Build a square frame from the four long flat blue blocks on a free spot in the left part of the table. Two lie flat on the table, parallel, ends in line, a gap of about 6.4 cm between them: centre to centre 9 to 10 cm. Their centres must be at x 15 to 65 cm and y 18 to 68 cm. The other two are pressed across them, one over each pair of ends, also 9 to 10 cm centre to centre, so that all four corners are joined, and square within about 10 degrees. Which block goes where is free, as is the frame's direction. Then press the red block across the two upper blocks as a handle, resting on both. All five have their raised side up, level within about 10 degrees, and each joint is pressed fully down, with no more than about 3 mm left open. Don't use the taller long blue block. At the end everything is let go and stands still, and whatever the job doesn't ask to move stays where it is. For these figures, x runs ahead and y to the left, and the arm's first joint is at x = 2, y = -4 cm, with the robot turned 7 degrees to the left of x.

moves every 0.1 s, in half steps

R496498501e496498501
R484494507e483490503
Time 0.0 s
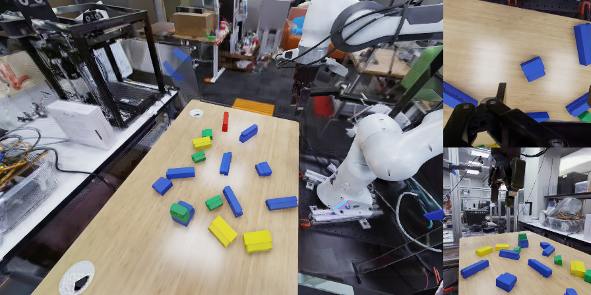C546 R570597394503599483484484403088e672525346

R466488514501500499500e462478507
R438480523504498499500e434464513
R407474532504496499500e403450522
R376474535506494497500e370440529
R350480538504492496500e340438536
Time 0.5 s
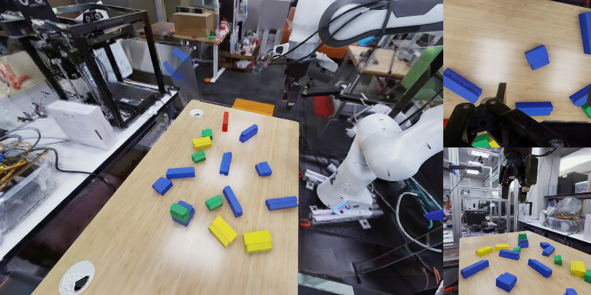C546 R560594397503599486485487402088e661520348

R323492537503490494500e314442544
R302508532503486494500e291452550
R282528527500484494500e276470554
R267550517499482496500e263490558
R258572506494480497500e257514561
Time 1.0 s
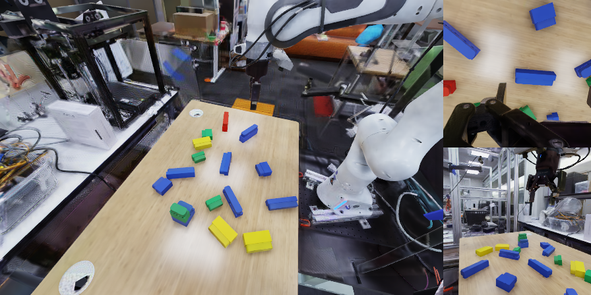C546 R526597400506599488492489401088e630514355

R254596493490478499500e259538562
R259616482486478500500e264562562
R266634472484480502500e276586562
R281646460482482504500e291604558
R296652448480482506500e311618552
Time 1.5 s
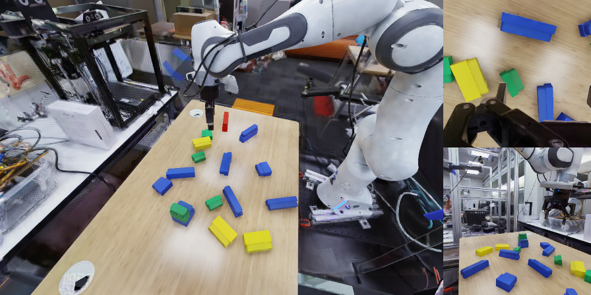C546 R487621393508598482504481402088e592524364

R316654442477484506500e332628548
R337648440477488509500e355632542
R358636444477490509500e377630536
R379620451479492510500e401620532
R401598458480494509500e421606526
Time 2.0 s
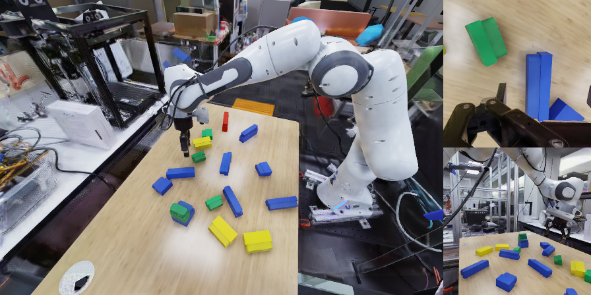C546 R465647382508595471511470405088e570542370

R419574468483498509500e442588522
R439546479487498507500e461564517
R456518490493500507500e479538513
R469500497494500506500
R479490502496500507500
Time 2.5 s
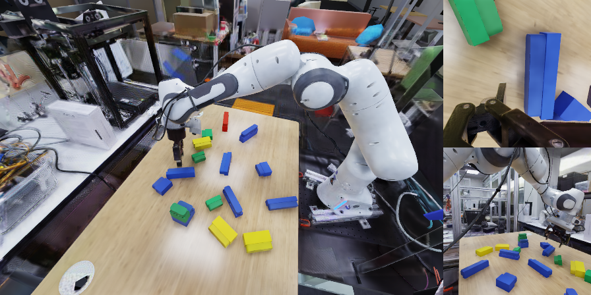C546 R457658377507594466512465407088e562553372

R483488503497500506500
R487490502
R489492500
R492496500
R494498500
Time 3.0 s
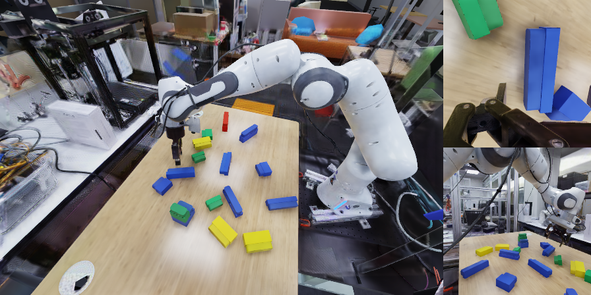C546 R456657377505594465513465407088e562554372

R496500501
R497502500
R497502497
hold
hold
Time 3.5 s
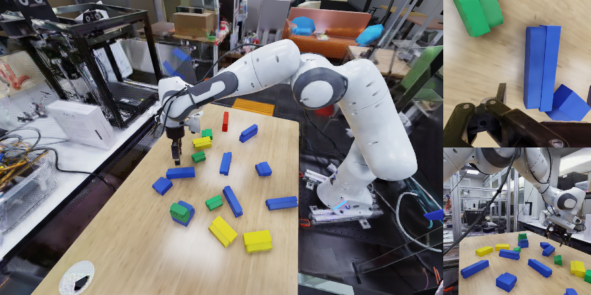C546 R455657377505593465513464407088e562554373

hold
hold
hold
R503522491500500500473
R506540486500500500473
R508552480500500500475
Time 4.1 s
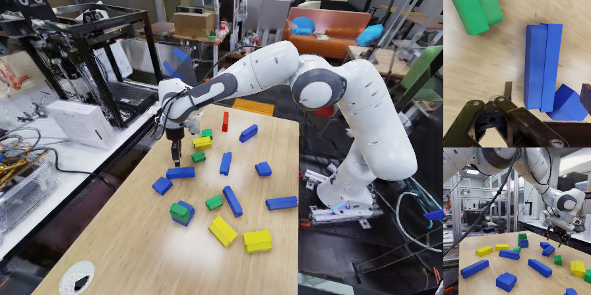C546 R455659376504593464513464408071e562555373

R510544482499500499485
R513538482501500499494
R513528484
R514524486
R514522486
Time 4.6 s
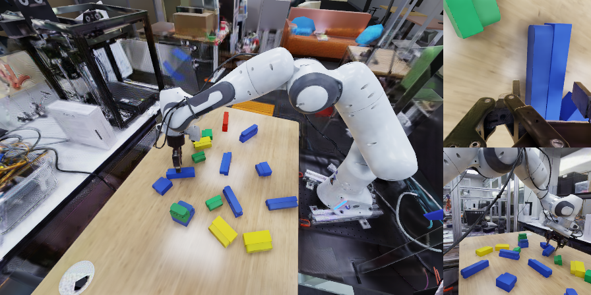C546 R455666374504593464513464408060e560557373

R515520487
R514520489
R514520489
R514520489
R513514490
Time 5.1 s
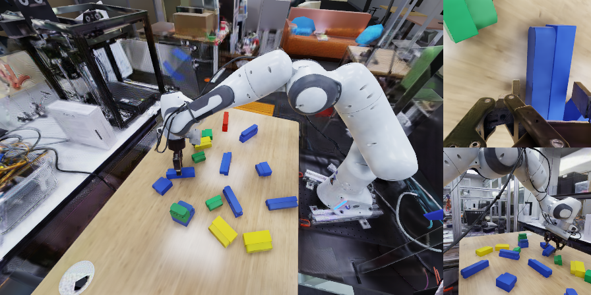C546 R455669373504593464513464408060e560558372

R513510493
R513504493
R511502494
R511502494
R513502496
R513500496
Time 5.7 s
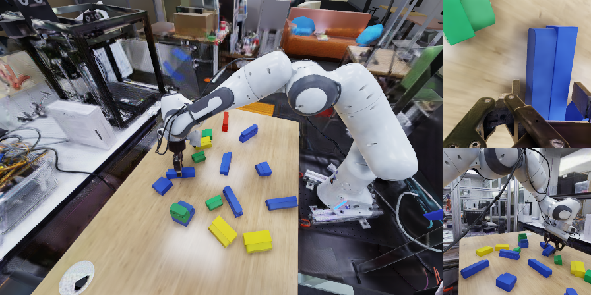C546 R456671372504593464513464408060e560558372

R511498497
R508494500
R507490501
R506490503
R504492504
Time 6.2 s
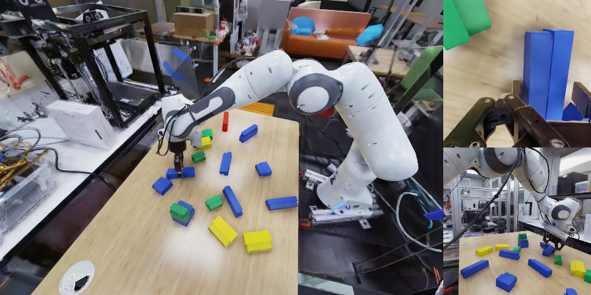C546 R457670371505593464513464408060e560557372

R503498503
R501502504
R500504503
hold
hold
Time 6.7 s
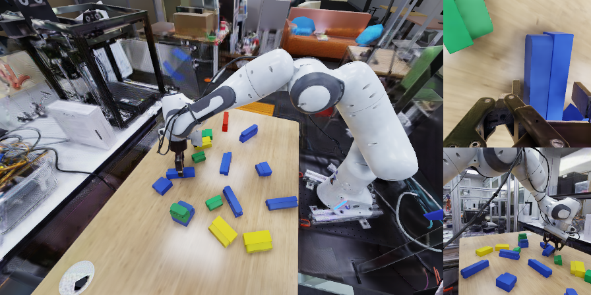C546 R457670372505593465513464407060e560556372

hold
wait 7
R497502500499500499460
R497502500499500499460
R497502500499500499460
R497502500500500500460
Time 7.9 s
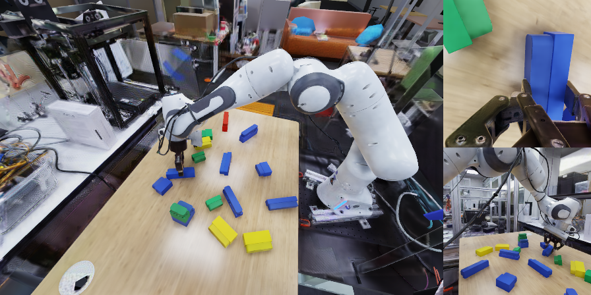C546 R457670372505593465513464407039e560556371

R497502500500500500461
R499502499499500499462
R497502500500500500462
hold
hold
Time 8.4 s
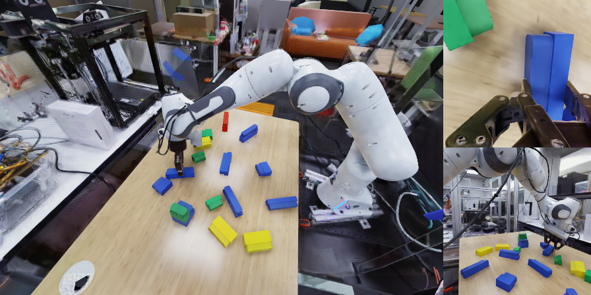C546 R457670372504593465513464407039e560556371

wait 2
R501454499
R501406499
R504360499
R508328500
R517316489504498499490
R522320480510494499490
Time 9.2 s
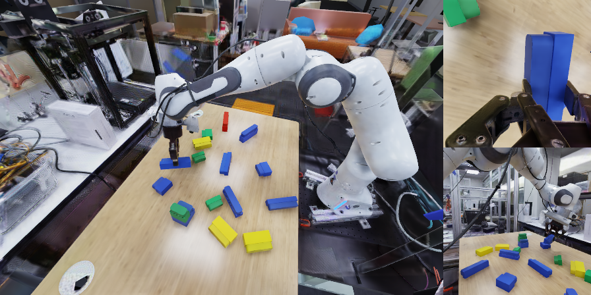C546 R454648371504593464515464408039e564550369

R528368455523484500490
R529414433534476503490
R531460415542470505490
R535486408544466507490
R533496412544466512490
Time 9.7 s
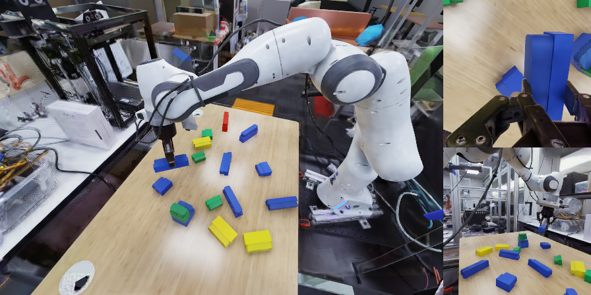C546 R455634356506598482533481408039e569541360

R533496421544466518490
R533492426543468520490
R536488429543468522490
R535484428540466525490
R535484428538466527490
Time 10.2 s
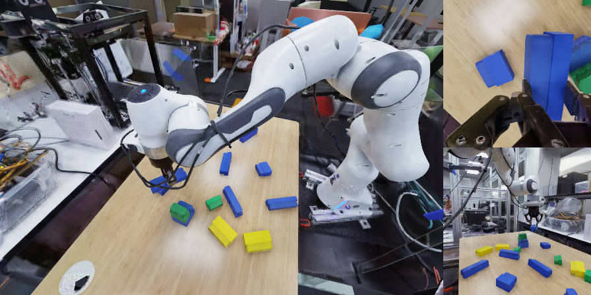C546 R456636338496600507554508416039e573536349

R535484425536466529490
R535484425534464531490
R533484423533464532490
R535482422530464532490
R533482421529464534490
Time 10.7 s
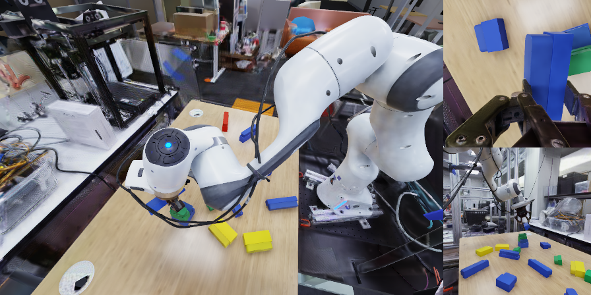C546 R458636321476594525568535435038e579532341

R533482418527462535490
R532482416524462535490
R532482414520462537490
R532482414519462538490
R532484414516462538490
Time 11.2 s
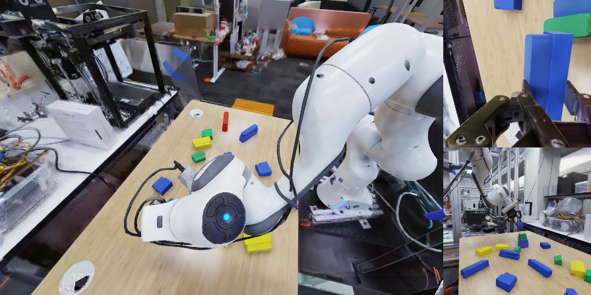C546 R459635303450581532570559460038e583530334

R533490412514460537490
R533496409512460537490
R532526428507468530490
R531554446504476521490
R527582462500482514490
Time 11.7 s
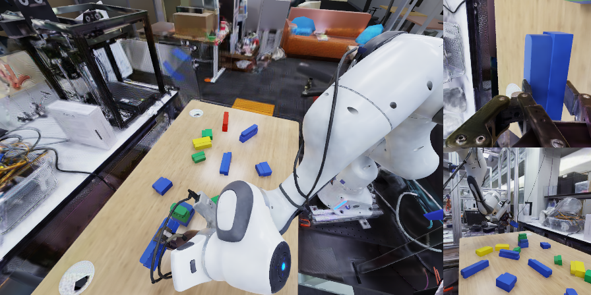C546 R461638289429565527562576479038e585531328

R518568476499486507490
R515574484497490503490
R511576489494492500490
R507580487494494500490
R506570486494494500490
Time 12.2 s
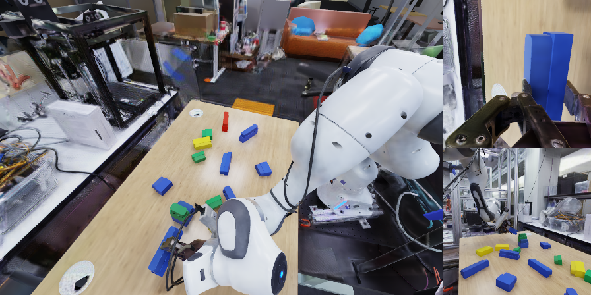C546 R463653289427563526561577481038e580536325

R504566484494494500490
R504556482494494500490
R506548483494494500490
R506542483494494500490
R506534483494494500490
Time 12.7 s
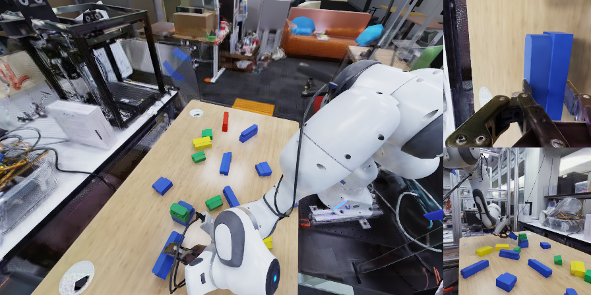C546 R462663289427563526560577481038e576542322

R507528484494494500490
R506524486494494500490
R507522487494494500490
R508520486494494500490
R508520486496494499490
